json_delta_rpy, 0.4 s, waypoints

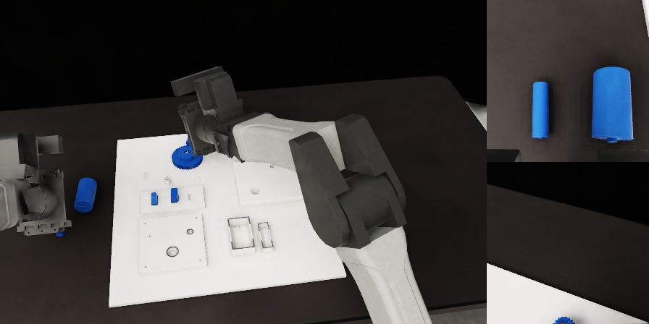R 594 -21 39, 80 29 -53, 35 -94 1, 21. L 437 243 22, 65 -1 -76, -2 -100 0, 10. Camera -121 10 706, 69 -12 -71, -16 -99 0

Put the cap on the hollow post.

{"right": {"position": {"x": -54.3, "y": -3.6, "z": 12.1}, "rotation": {"roll": 0.1, "pitch": 1.3, "yaw": 0.9}, "grip": 0.31}, "left": {"position": {"x": -1.4, "y": -0.3, "z": 20.0}, "rotation": {"roll": 0.0, "pitch": 0.1, "yaw": 0.0}, "grip": 0.00}}
